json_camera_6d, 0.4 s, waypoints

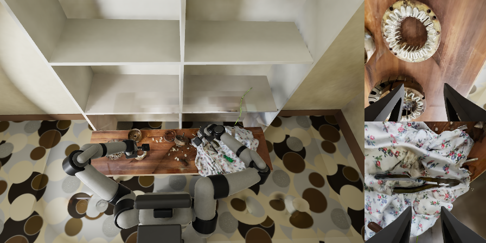R 162 99 1322, 6 39 92, -65 -68 33, 33. L -314 199 1310, -12 39 91, 16 92 -36, 45. Camera 1342, 1 -51 -86
{"right": {"position": [0.162, 0.099, 1.322], "rotation": [-0.757, 0.618, -0.215, -0.651, -0.684, 0.328], "gripper": 0.033}, "left": {"position": [-0.314, 0.199, 1.310], "rotation": [0.979, -0.103, 0.177, 0.163, 0.917, -0.365], "gripper": 0.045}}

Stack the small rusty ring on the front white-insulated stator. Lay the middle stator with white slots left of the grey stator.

{"right": {"position": [0.082, 0.103, 1.327], "rotation": [-0.910, 0.389, -0.146, -0.413, -0.811, 0.415], "gripper": 0.034}, "left": {"position": [-0.335, 0.208, 1.299], "rotation": [0.953, -0.193, 0.233, 0.258, 0.920, -0.293], "gripper": 0.046}}
